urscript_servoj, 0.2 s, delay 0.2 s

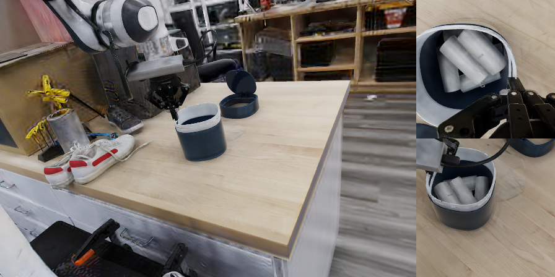R joints 7 13 3 -131 -1 145 -18, 530 93 122, 1 0 -100, -46 89 -1, 2. Camera -29 -405 423, 72 52 -47, 48 -85 -20
servoj([0.1175, 0.2326, 0.0546, -2.2818, -0.0180, 2.5271, -0.3146])
rq_move(249)

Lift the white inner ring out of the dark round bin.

servoj([0.1548, 0.1951, 0.0796, -2.1694, -0.0166, 2.3661, -0.2554])
rq_move(255)
